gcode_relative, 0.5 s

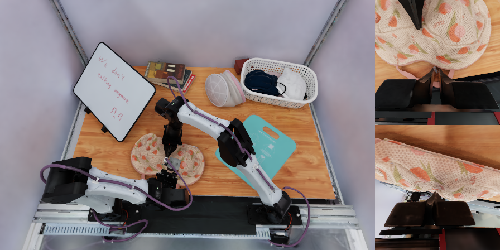R 223 113 57, -28 25 -93, -13 -97 -22, 0. L 111 105 25, 72 -11 -68, -22 -97 -9, 11. Camera -172 12 955, 51 2 -86, 2 -100 -1

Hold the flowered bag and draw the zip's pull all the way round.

T1 G91 G1 X0.1 Y0.0 Z0.2
T2 G91 G1 X16.8 Y25.5 Z0.2 A-0.1 B0.3 C-4.7 S0.0
